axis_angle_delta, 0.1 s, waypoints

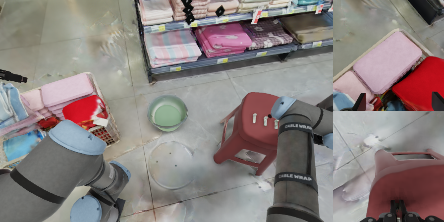R 525 -478 430, 0 0 -100, 2 100 0, 8. L 373 678 604, 48 0 -88, 0 -100 0, 87. Camera 87 -38 1171, 47 14 -87, 28 -96 0

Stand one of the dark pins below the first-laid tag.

right position: 0.1 0.1 -0.2; rotation: -0.17 0.16 -0.97 0.4; gripper: 0.0
left position: 0.0 0.0 0.0; gripper: 8.7
